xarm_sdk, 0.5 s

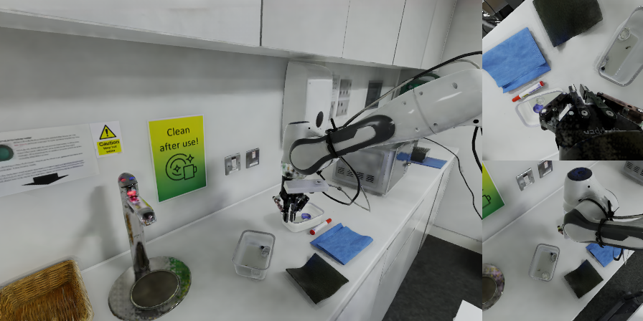R 617 76 90, -2 4 -100, 47 88 2, 18. Camera 165 658 555, 74 -59 -33, -62 -78 1
arm.set_servo_cartesian([616.5, 76.2, 90.0, 178.6, -2.0, 151.8])
arm.set_gripper_position(178)

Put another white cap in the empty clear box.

arm.set_servo_cartesian([596.8, 166.4, 91.6, 179.4, -3.4, 136.5])
arm.set_gripper_position(186)
